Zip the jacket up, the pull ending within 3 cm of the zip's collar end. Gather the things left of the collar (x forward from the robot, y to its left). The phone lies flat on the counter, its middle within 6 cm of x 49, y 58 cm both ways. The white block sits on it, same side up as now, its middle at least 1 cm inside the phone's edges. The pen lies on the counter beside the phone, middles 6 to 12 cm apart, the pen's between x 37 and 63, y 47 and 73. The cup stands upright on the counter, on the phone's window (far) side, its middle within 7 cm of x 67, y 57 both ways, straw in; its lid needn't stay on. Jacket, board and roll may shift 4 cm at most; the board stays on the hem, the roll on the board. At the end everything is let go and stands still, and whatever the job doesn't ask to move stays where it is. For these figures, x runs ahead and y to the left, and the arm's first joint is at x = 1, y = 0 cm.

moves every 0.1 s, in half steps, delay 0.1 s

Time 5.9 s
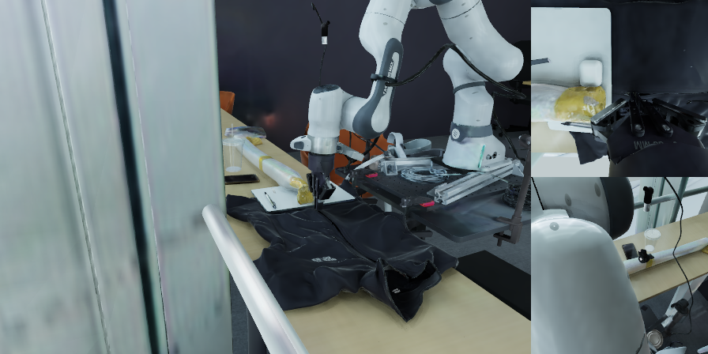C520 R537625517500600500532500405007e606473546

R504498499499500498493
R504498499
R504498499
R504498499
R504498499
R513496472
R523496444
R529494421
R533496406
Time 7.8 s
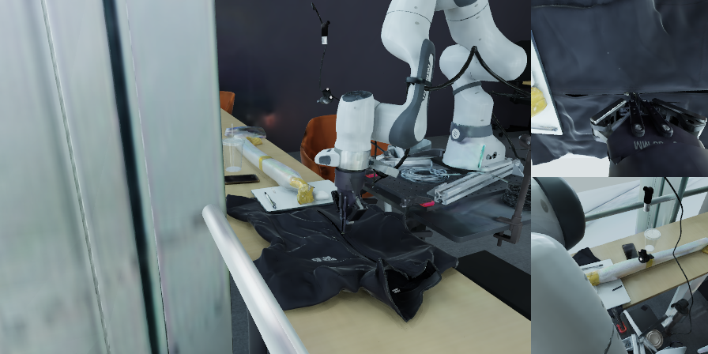C520 R551625478501600498533498406007e612476530

R522512403
R523510402
R526506403
R527504404
R529502403
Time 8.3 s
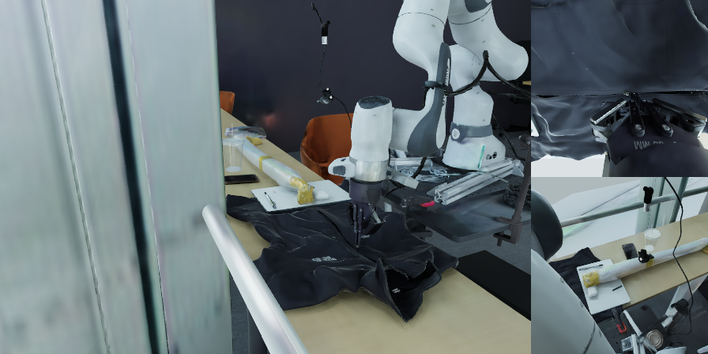C520 R557626461501600499533498406007e614479523

R531498402
R529498403
R532494404
R530494405
R530492412
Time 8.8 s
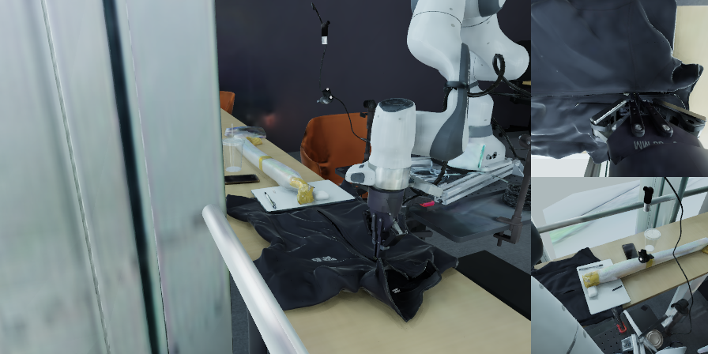C520 R564624445501600499533498406007e618482517

R522496432
R517498443
R514500449
R512500453
R510502462
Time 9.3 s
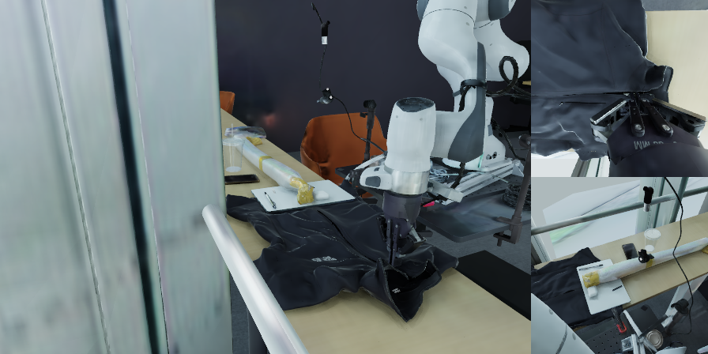C520 R568622435501600499533498406007e620484513

R509504467
R510504472
R510504472
R510504472
R509504477
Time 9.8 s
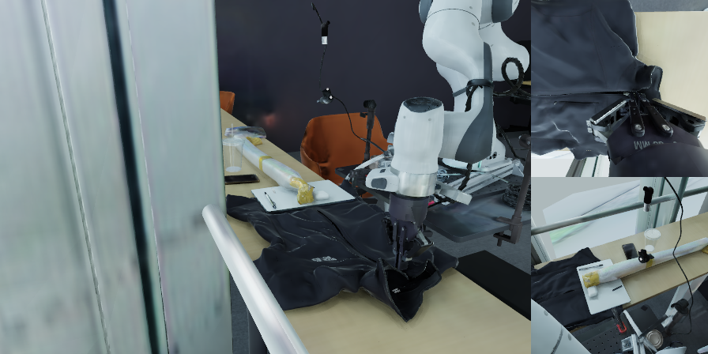C520 R570621431501600499533498406007e621485511

R509504477
R509504477
R508504480
R506506484
R504508488
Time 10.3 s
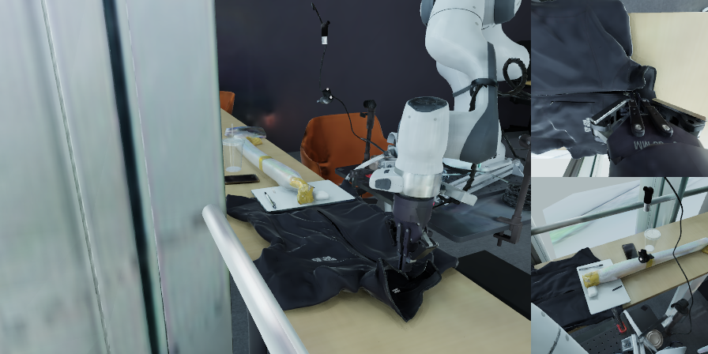C520 R570620429501600498533498406007e621486511

R503508491
R504508492
R504508492
R503506493
R501506497
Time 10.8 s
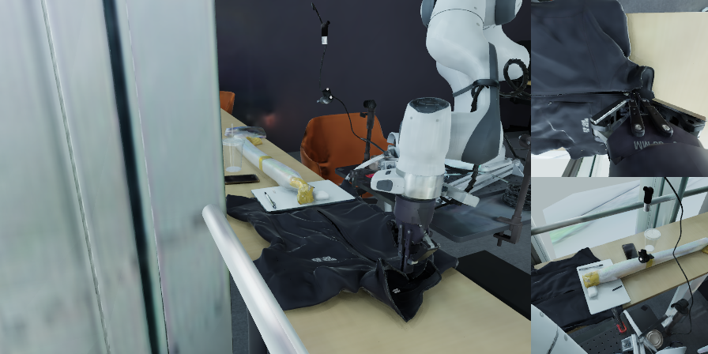C520 R571621428501600499533499406007e622486510

R498504501
R497502502
R496502505
R498500504
R498500504
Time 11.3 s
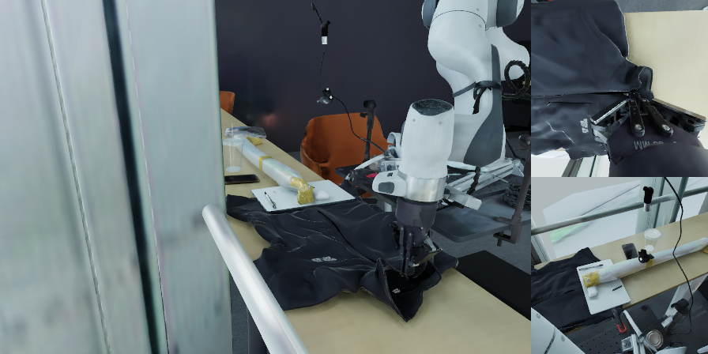C520 R571621427500600500532500405007e622487509

R498500504
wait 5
R501500502500500500519
R501500502500500500519
R501500502500500500519
R503500501500500500509
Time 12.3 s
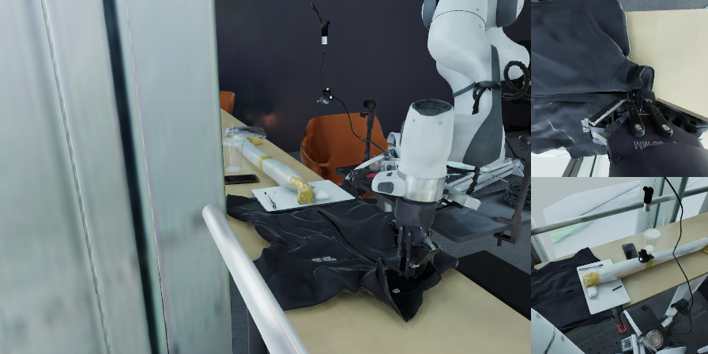C520 R571622428500600500533500405026e622487509

hold
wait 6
R493456507500502500505
R487416513498502501505
R467406534498508504531
R454410553499512506527
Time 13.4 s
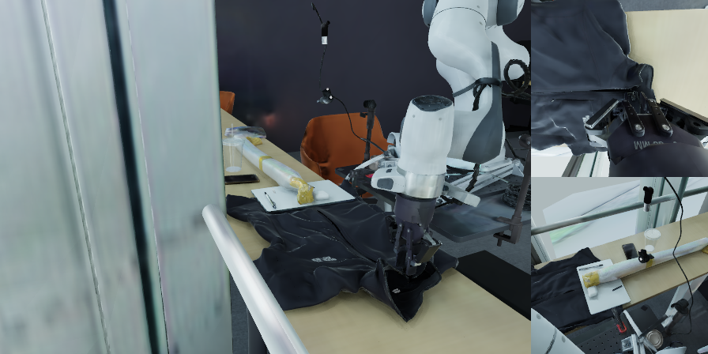C520 R568616428499600500532500405034e622485511

R446428570499514506524
R445448580499516506540
R447458582497516507532
R448462576496516508524
R450466577497518509519
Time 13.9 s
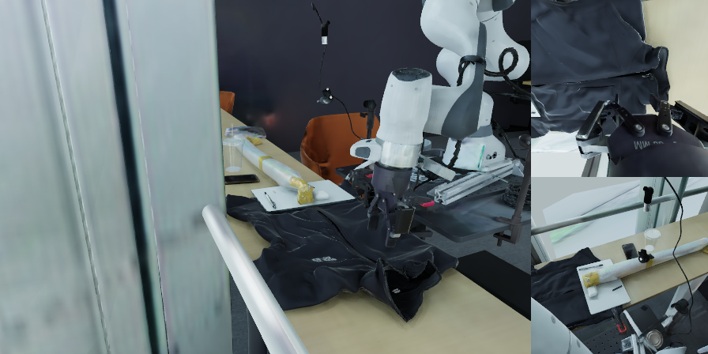C520 R556607441494600501522502403079e623477517

R453470577499520513510
R454472579502522513500
R458476581503524515500
R459478583503526515500
R461480582504526517500
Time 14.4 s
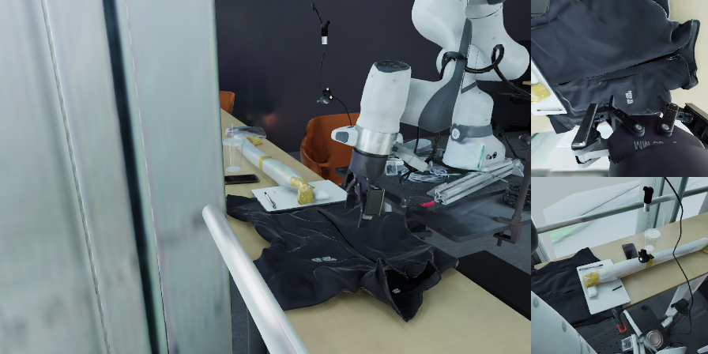C520 R546604457487599506507507400089e623472521

R464482582504526517500
R463484581504524517500
R464484579504524517500
R463484581504524514500
R463484581504526514500
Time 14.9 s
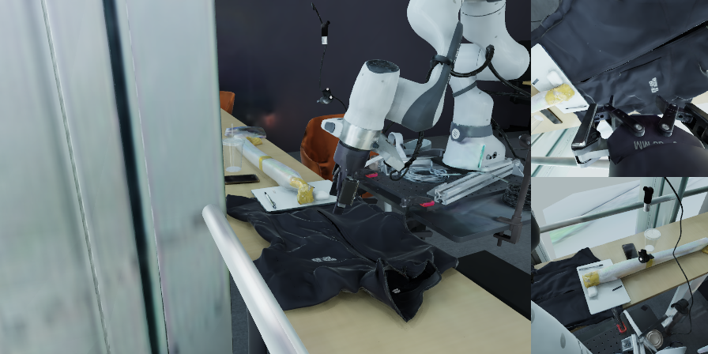C520 R537604473479597514489512401089e624470522

R461484579503526515500
R461484579504524517500
R463486578504524517500
R463488578504524517500
R462488576504524514500
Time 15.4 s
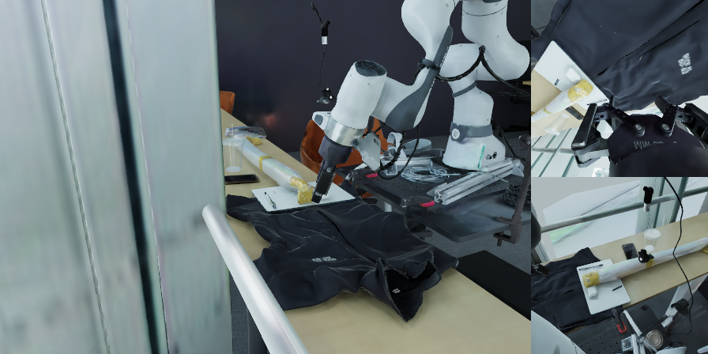C520 R528602491474593524470516406089e625469523

R459490576504524514500
R459492576506524516500
R458496577506524516500
R455500576506524516500
R454502575507524514500
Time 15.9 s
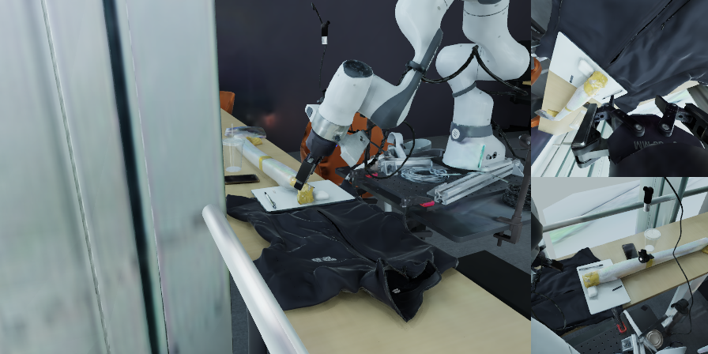C520 R521600507471590533453517414089e624470523

R452502576507524514500
R449502575508524516500
R445500573508524516500
R443500572508524516500
R440500572510524515500
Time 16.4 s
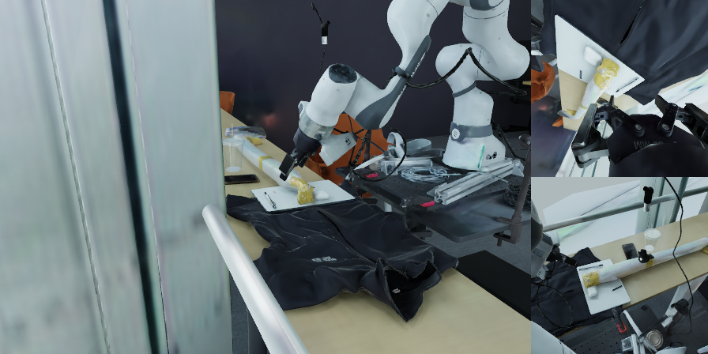C520 R514600524470585543437516424089e622472522

R441500573510522515500
R441502573510524515500
R440502576512524514500
R440502576512526514500
R439504577512526514500
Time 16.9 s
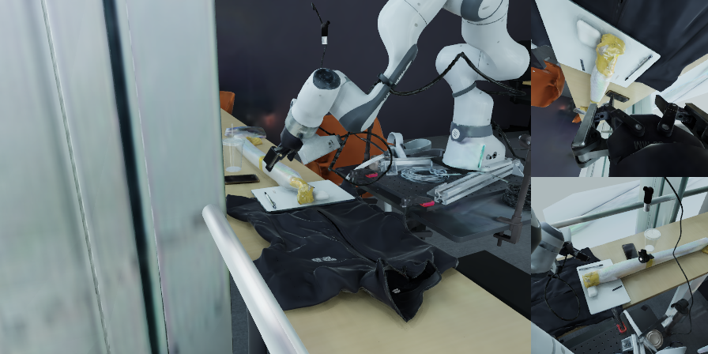C520 R505599540470579553424513437089e618477520

R439504577509526513500
R439506577509526513500
R440508579508526512500
R442510578506528513500
R442512575506528513500
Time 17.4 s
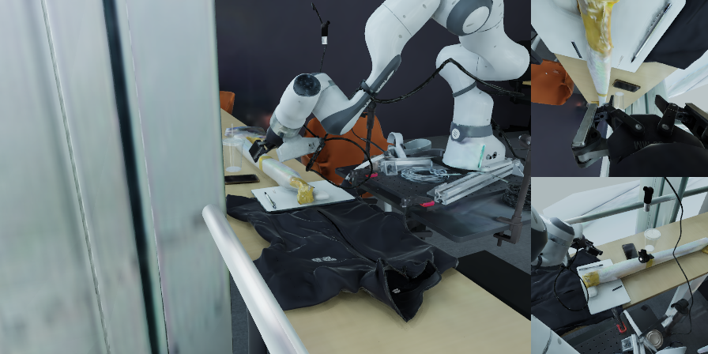C520 R496597557472573563413509451089e612485520

R442512575506528513500
R442514575506528513500
R442516575506528513500
R442518578505526511500
R442520578506522508500
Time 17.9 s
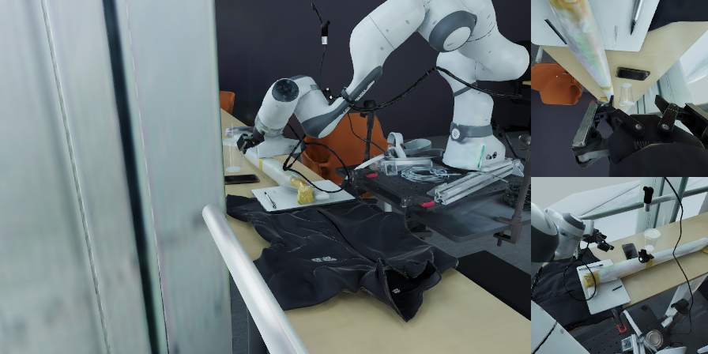C520 R488596573478566571405503468089e605493523

R444522578503520508500
R447526579501514504500
R448528581499508503500
R451530581
R452532583
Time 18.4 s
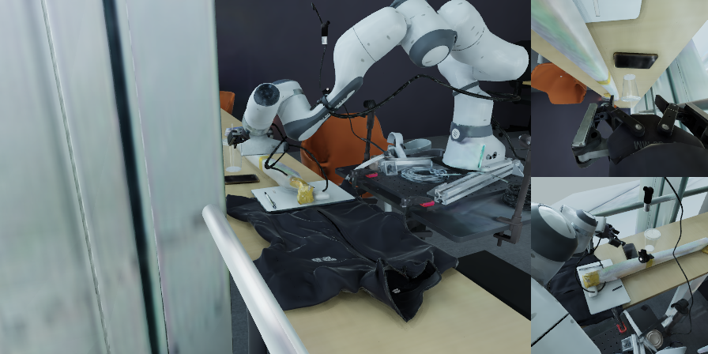C520 R481597590482562576403499477089e598501529

R454532575495498496500
R454532565493496497500
R462532540492496496500
R465532531492494496500
R468532521492494496500
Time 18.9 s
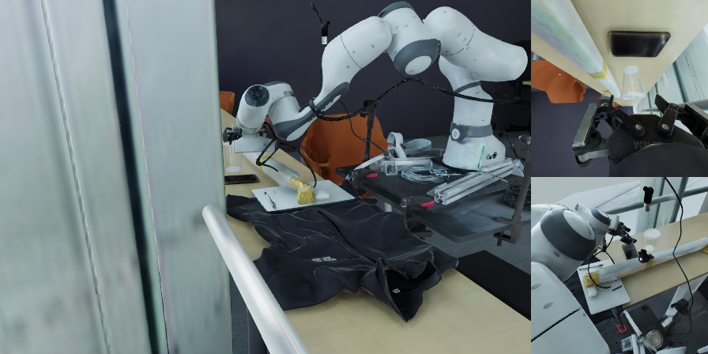C520 R477598604483561577402499479089e593506535

R470532520491494497500
R475530512489494495500
R477530513489494495500
R478528510489494495500
R478528510489494495500
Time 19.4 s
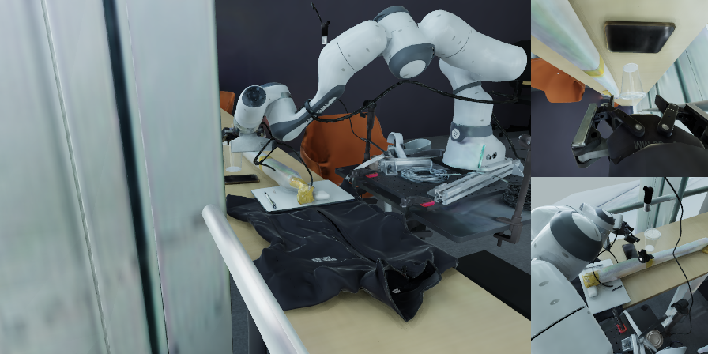C520 R475599608483561577402499479089e592509538

R478530510489494495500
R478530510491494497500
R477530513491494497500
R480530506491494497500
R482528502489494495500
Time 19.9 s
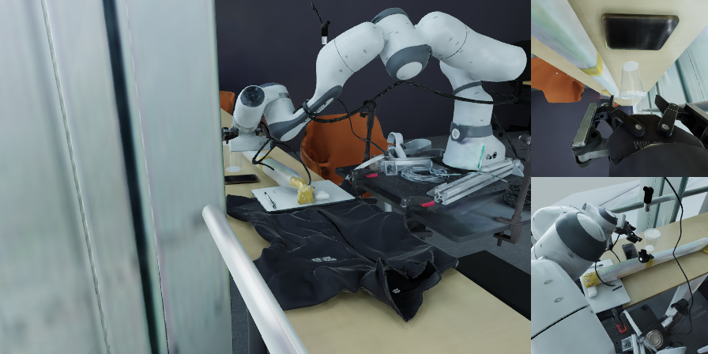C520 R474600611483561578402499479089e591510540

R483528497489494495500
R484526494489494495500
R484526494489494495500
R487526495489494495500
R487522499492496496500
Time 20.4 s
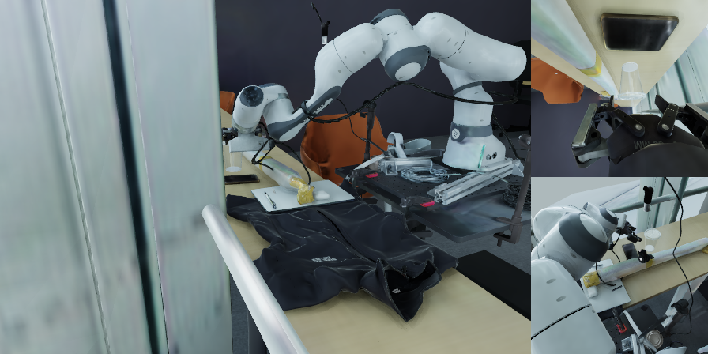C520 R473601611483563576403500478089e590511541

R491514501
R493508500
R496502498
hold
R502498496
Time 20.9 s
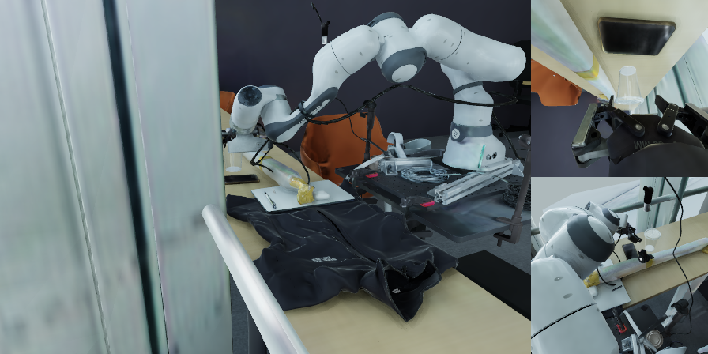C520 R471603611482565574403500476089e589512543

R504498499
R506498501
R506498501
R506498501
R506498501
R506498501
R506498501
R506498501
R506498501
R506498501
R506498501
R504498499
R504498499
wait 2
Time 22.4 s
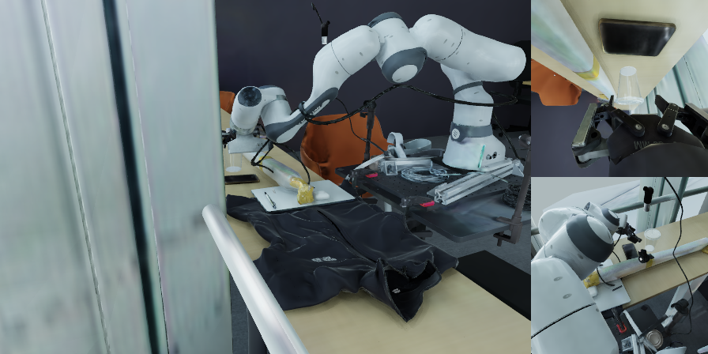C520 R471603611482565574403501476089e589512543

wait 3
R494516523
R488534547
R482548563
R473564574
R463574573
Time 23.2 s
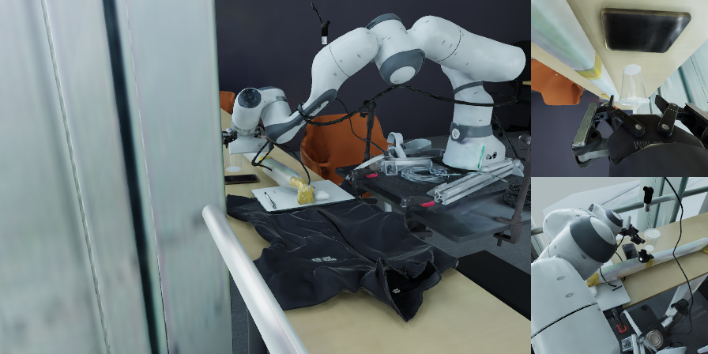C520 R473606618485564575402502479089e588515546

R459566557498494504500
R457560543498492504500
R457552533498490504500
R459546525497490502500
R462542523497492502500
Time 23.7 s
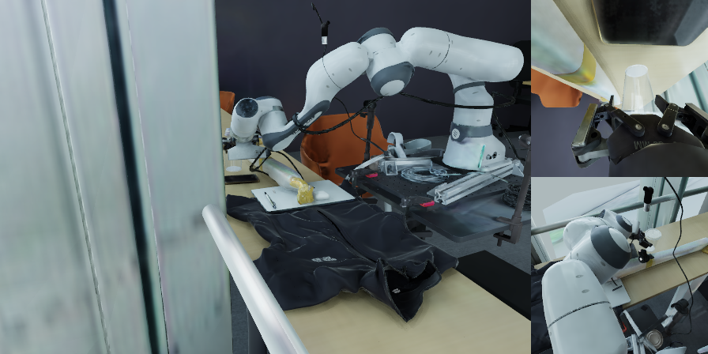C520 R471615628485564576402501480089e586524554

R466538518497492502500
R470532516498492501500
R474526508497492499500
R478522503497492499500
R480518499497494499500
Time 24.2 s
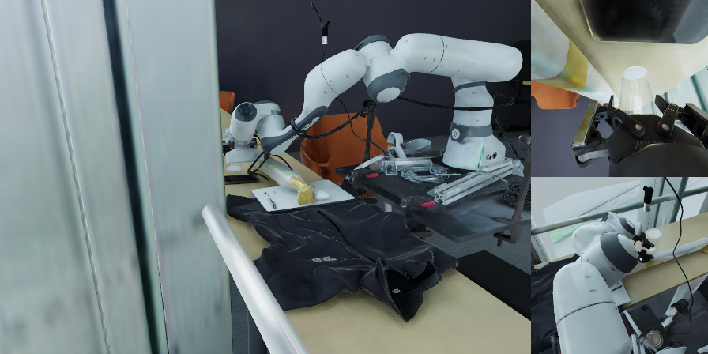C520 R469618632484563576402500479089e585528558

R482516498497494499500
R483516497497494499500
R484516498497494499500
R486514500
R487508499
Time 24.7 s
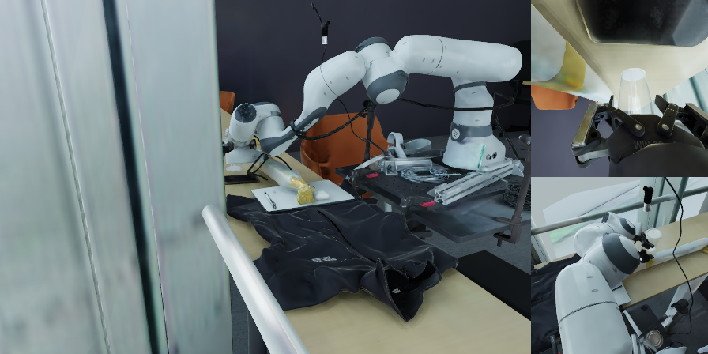C520 R468620631483564575403501478089e585530559

R489502498498498501460
R492500496498498501460
R495498496500500500460
R501498497500500500460
R503500501500500500460
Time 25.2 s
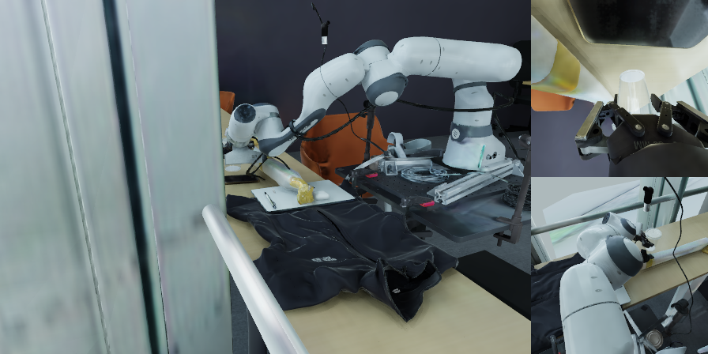C520 R466620631482564574403500476073e585531561

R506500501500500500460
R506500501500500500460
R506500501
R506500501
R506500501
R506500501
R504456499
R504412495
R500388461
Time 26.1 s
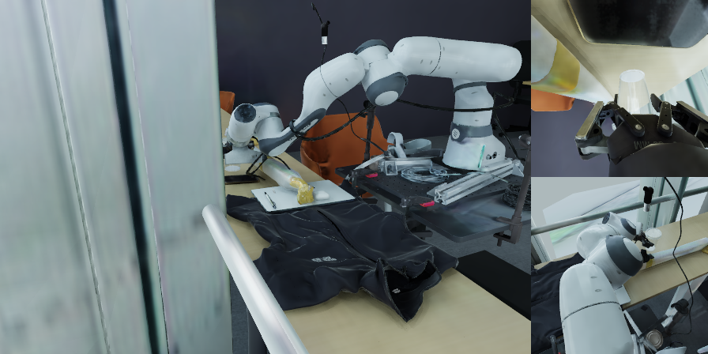C520 R466618632481564574403499476073e585529559

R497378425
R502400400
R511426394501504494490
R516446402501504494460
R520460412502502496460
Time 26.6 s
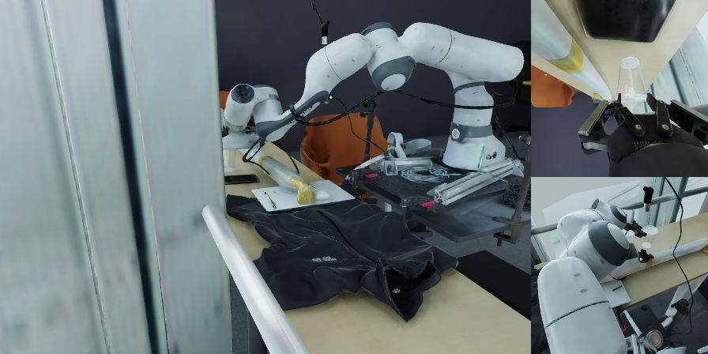C520 R463601615479565573403499474052e586518551

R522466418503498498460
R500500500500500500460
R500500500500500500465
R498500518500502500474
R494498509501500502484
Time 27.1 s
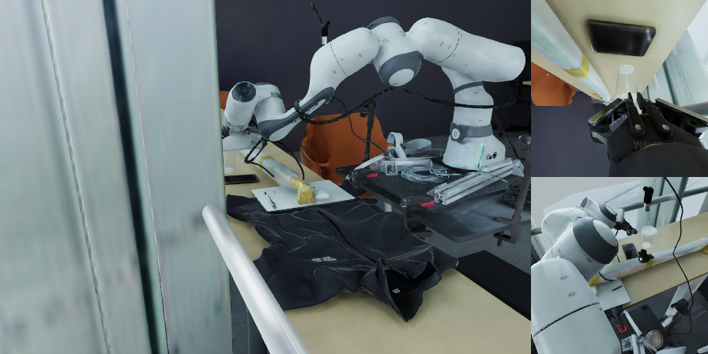C520 R464601608479566572404500473007e588515545

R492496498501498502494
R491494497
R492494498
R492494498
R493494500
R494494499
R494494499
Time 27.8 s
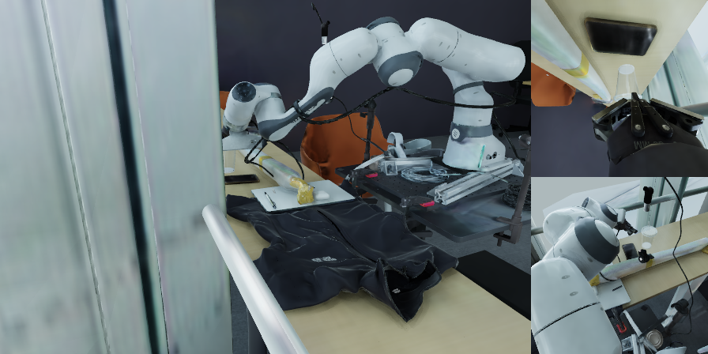C520 R464601608479566572404500472000e588515546

R494496499
R497496499
hold
hold
hold
